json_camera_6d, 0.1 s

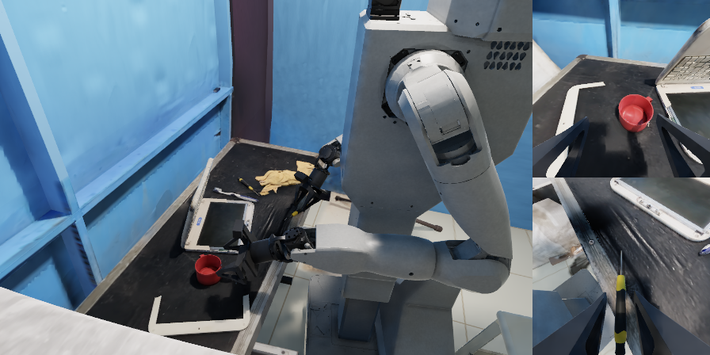R 121 101 1257, -52 85 3, -65 -42 63, 36. L -112 221 942, -91 26 32, 12 -56 82, 89. Camera 824, 0 -83 -56
{"right": {"position": [0.121, 0.101, 1.257], "rotation": [-0.551, -0.312, -0.774, -0.651, -0.418, 0.633], "gripper": 0.036}, "left": {"position": [-0.112, 0.221, 0.942], "rotation": [-0.396, -0.782, -0.481, 0.121, -0.564, 0.817], "gripper": 0.089}}

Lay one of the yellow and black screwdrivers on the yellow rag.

{"right": {"position": [0.118, 0.107, 1.258], "rotation": [-0.548, -0.320, -0.773, -0.647, -0.424, 0.634], "gripper": 0.037}, "left": {"position": [-0.112, 0.221, 0.942], "rotation": [-0.396, -0.782, -0.481, 0.121, -0.564, 0.817], "gripper": 0.089}}
